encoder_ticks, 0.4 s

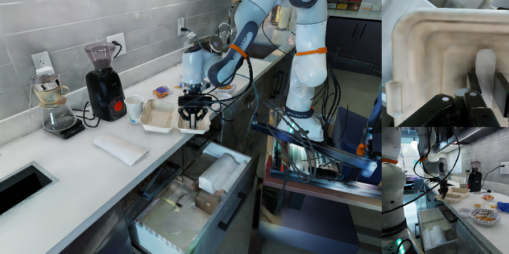R joints 8 11 20 -134 -5 144 104, 453 252 21, -1 2 -100, 95 30 0, 15. Camera 173 1139 630, 26 -79 -56, -95 -31 0
2144,2170,2274,525,1991,3689,3230,15

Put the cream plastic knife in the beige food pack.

2155,2174,2268,534,1964,3683,3266,30
